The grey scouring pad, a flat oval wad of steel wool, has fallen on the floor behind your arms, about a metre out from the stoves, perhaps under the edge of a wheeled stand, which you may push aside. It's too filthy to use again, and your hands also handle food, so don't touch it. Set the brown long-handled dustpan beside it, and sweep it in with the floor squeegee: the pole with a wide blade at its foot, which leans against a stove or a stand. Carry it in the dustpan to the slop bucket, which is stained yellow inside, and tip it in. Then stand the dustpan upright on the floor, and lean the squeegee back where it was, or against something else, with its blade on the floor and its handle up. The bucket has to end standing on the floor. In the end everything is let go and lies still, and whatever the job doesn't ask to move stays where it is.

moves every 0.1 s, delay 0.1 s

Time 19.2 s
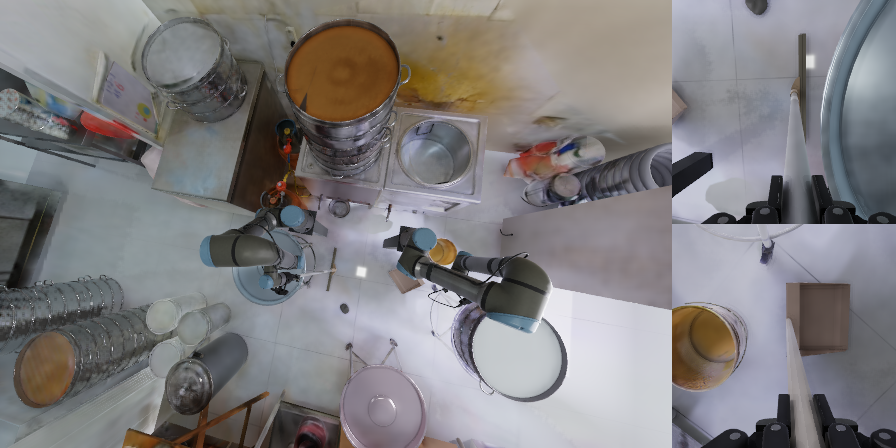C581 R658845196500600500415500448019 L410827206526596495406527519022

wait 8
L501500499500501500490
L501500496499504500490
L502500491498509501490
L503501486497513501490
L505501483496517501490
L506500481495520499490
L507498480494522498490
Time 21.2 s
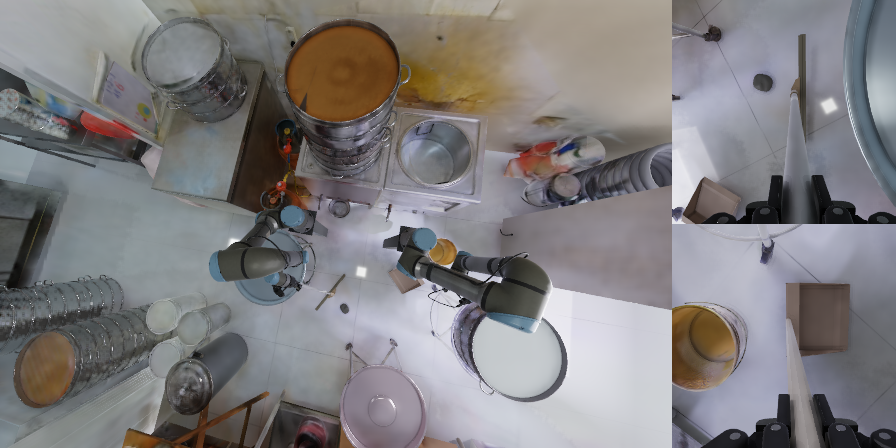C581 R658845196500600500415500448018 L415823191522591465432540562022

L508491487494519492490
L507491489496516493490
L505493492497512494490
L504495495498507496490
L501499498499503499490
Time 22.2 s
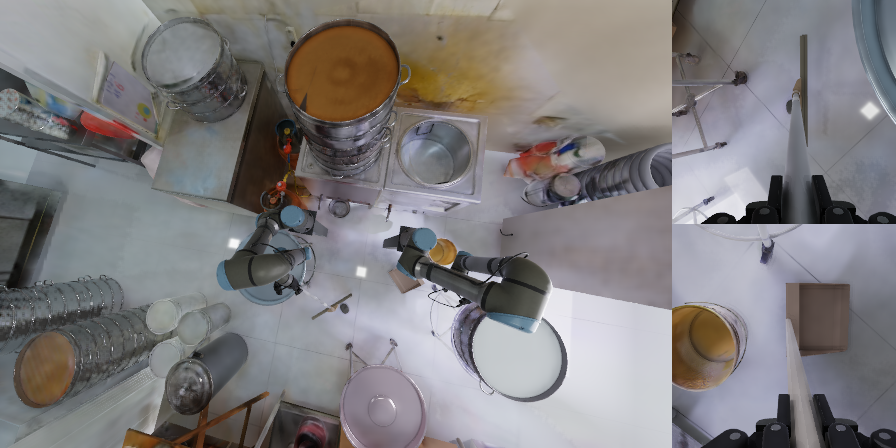C581 R658845196500600500415500448018 L418819186521586454454550573022

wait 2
L501504495500502499490
L504517483500508499490
L508533468499516497490
L511547460498522497490
L512552462497524495490
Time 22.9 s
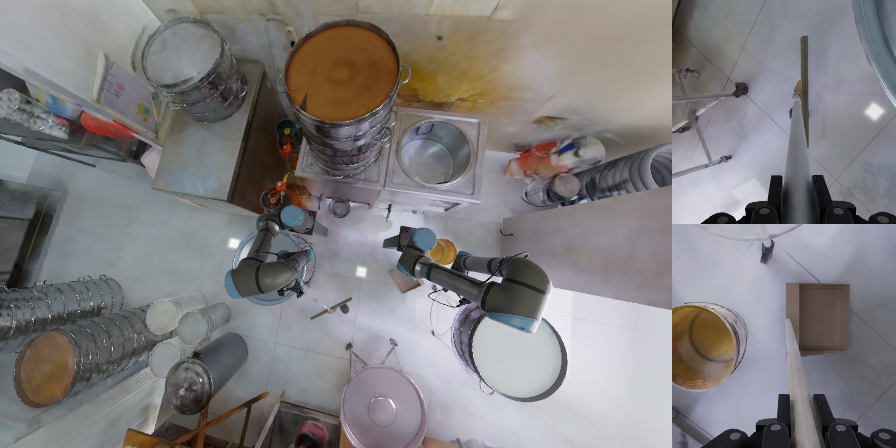C581 R658845196500600500415500448018 L421829177516585450467552579022

L511549471497521495490
L508535482498515496490
L503517492499507498490
L501504498
hold
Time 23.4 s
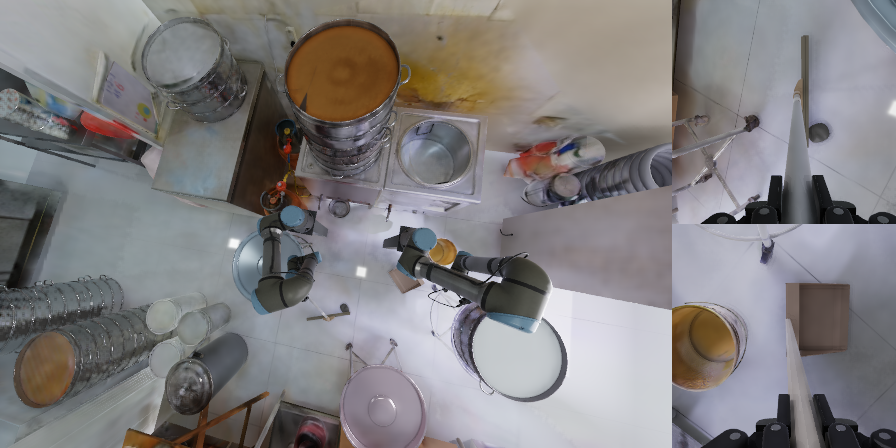C581 R658845196500600500415500448018 L424843169509583445487555582022

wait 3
R499500498
R496500494500499500490
R490500489500498500490
R483500483500497500490
R476500478500496500490
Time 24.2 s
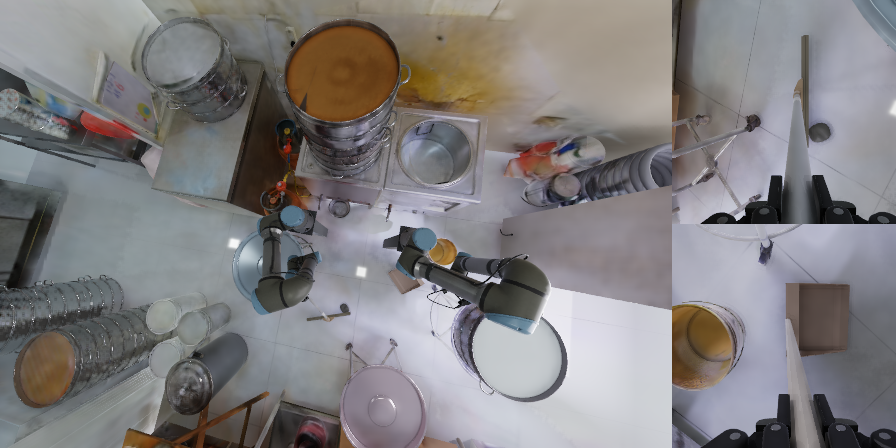C581 R655845193500600500416500446018 L424843169509583445487555582022

R470499473500495501490
R465499470500494501490
R459499468501493501490
R453499467501493500490
R447499468501492500490
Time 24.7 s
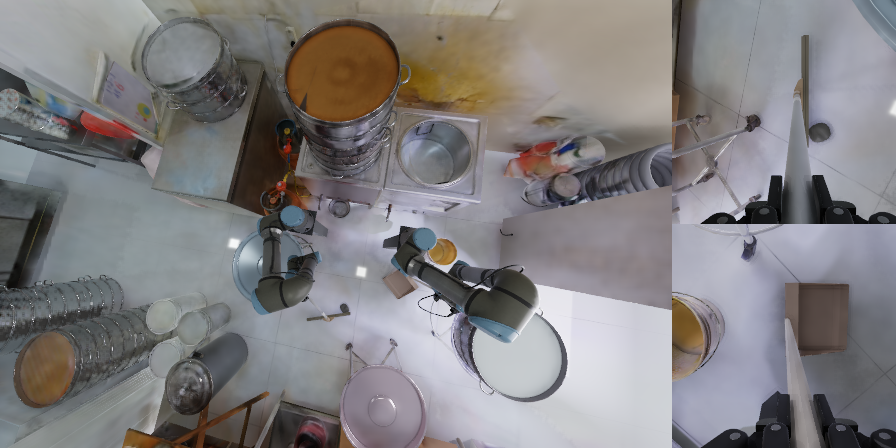C581 R638845180498600501422499438019 L424843169509583445487555582022

R443498470500492500490
R438498472500491500490
R434498475501491500490
R431498479502491500490
R430498484502491500490
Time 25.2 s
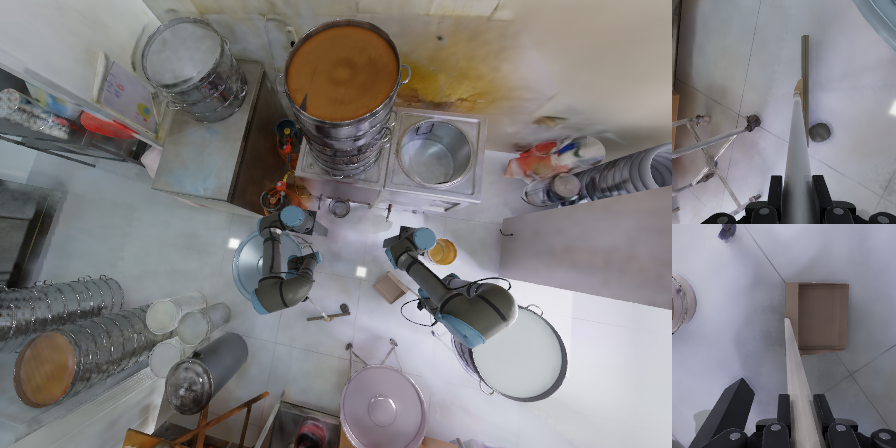C581 R610845169498600503431501427019 L424843169509583445487555582022

R429498489501491500490
R430498494501491499490
R431497498501492499490
R434497502501492499490
R438497506501492499490
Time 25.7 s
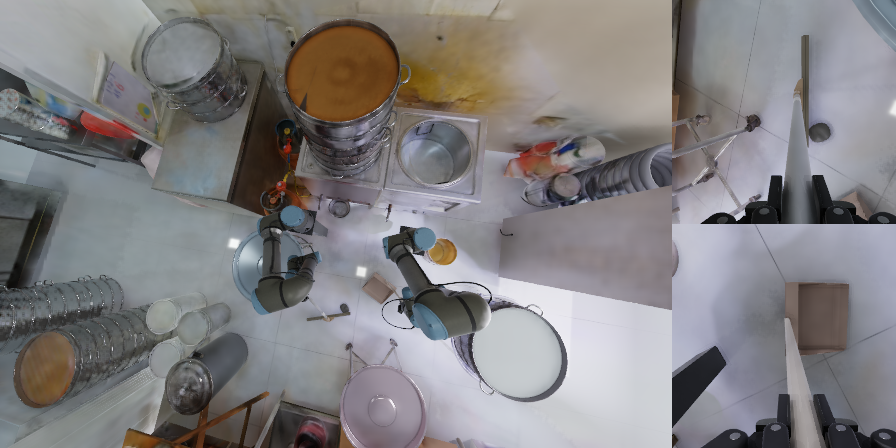C581 R579844167499600505442503419019 L424843169509583445487555582022

R442498509501493499490
R447498510501494499490
R453498511501495499490
R461497510501495499490
R469497510501496499490
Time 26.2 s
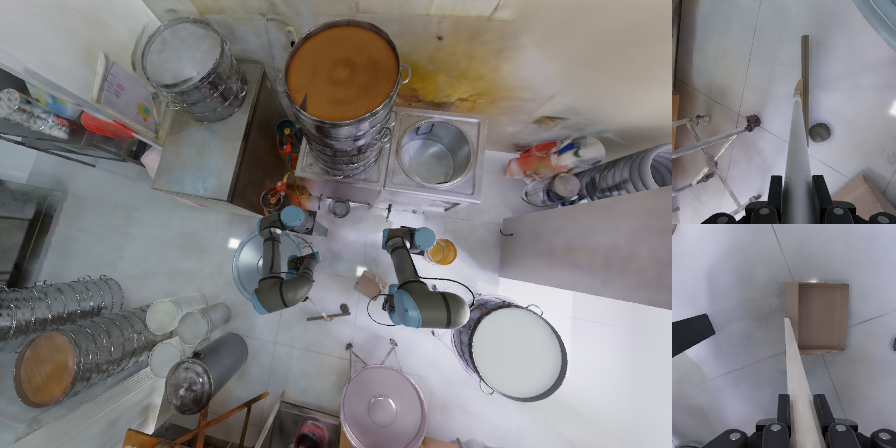C581 R555844173500600508451507413019 L424843169509583445487555582022

R477498507500497499490
R485499504
R493499500
R499499498
hold
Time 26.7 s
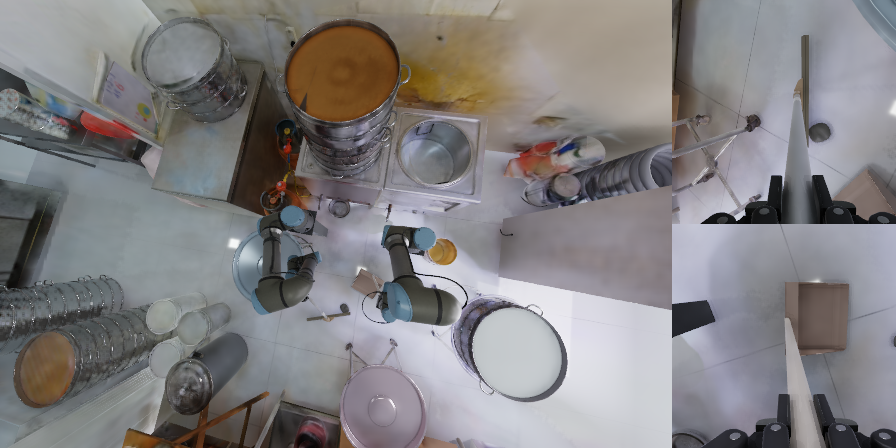C581 R550844174500600508453507412019 L424843169509583445487555582022

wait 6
R497500499
R489501498500498500490
R478502496499495499490
R466503496499493499490
R456504496498491499490
R448504497498490499490
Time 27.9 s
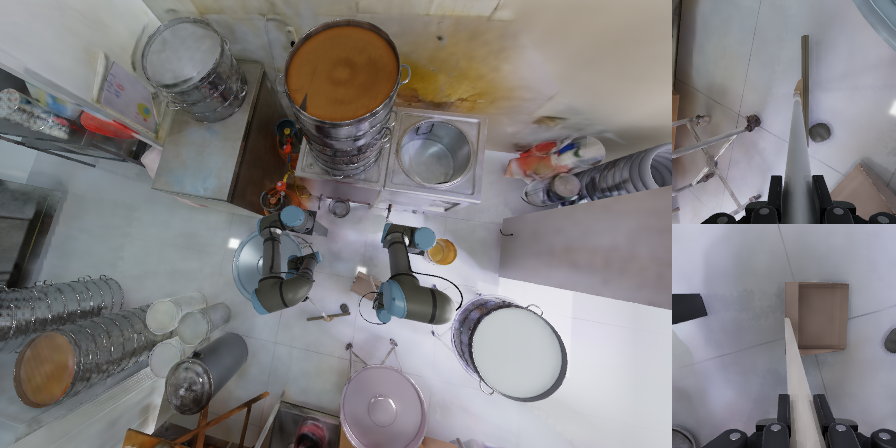C581 R540844172501600505459505409019 L424843169509583445487555582022

R440505500498489499490
R435505504498489499490
R433505509498488499490
R434505512498488500490
R437504515498489500490
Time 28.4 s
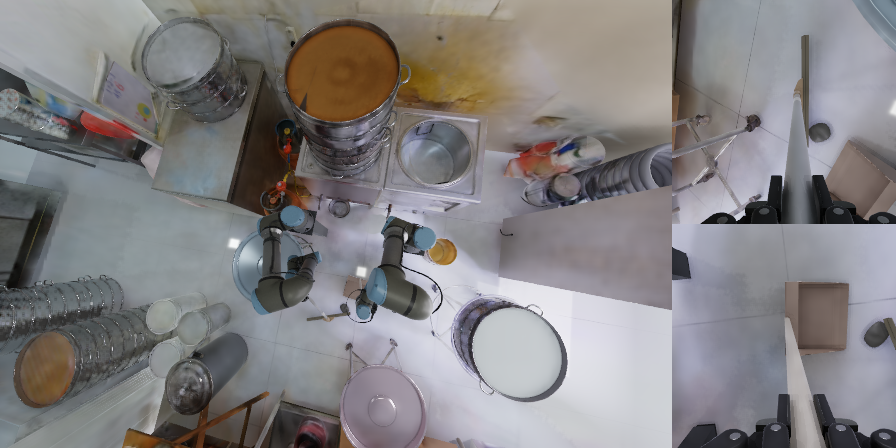C581 R508846174501600501478501402019 L424843169509583445487555582022

R442504518498490501490
R450504519499492501490
R463504516499494500490
R477503510500496500490
R491502506
